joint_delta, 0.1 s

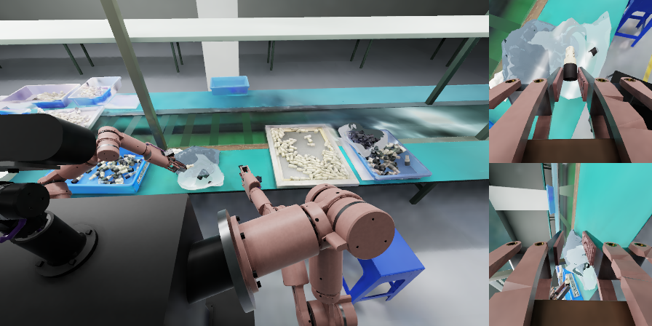R joints -121 101 95 -142 16 40 77, 431 -247 130, 91 23 -35, -34 -7 -94, 29. L joints -132 -96 139 -97 -23 85 -10, 474 26 123, 32 -47 -82, -89 -43 -11, 22. Camera -168 -228 768, 71 -4 -70, -5 -100 0

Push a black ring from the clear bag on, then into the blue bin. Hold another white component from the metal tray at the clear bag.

R496502498507503488500501 L541554441398494588455478
